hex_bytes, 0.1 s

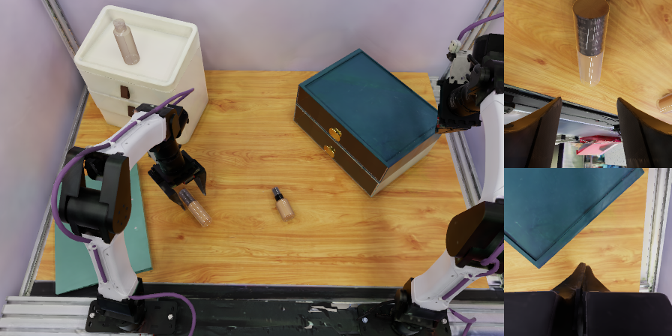R 408 693 511, 4 88 48, 100 0 -8, 0. L -154 880 434, 13 98 -17, 77 0 64, 57. Camera 960, 0 86 51, 100 0 0

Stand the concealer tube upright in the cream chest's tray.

800800800800800800FFF7FA80781980080080052A
